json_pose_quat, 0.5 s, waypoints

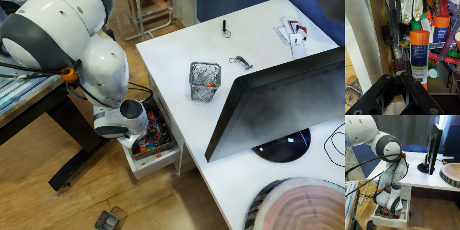R 349 144 -280, -7 5 -100, 59 80 0, 44. Camera 692 -46 666, -30 35 -89, 75 66 0
{"arm": {"position": [0.349, 0.144, -0.280], "rotation": [0.042, -0.312, -0.949, -0.014], "gripper": 0.044}}

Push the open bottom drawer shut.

{"arm": {"position": [0.349, 0.144, -0.250], "rotation": [0.042, -0.298, -0.954, -0.013], "gripper": 0.043}}
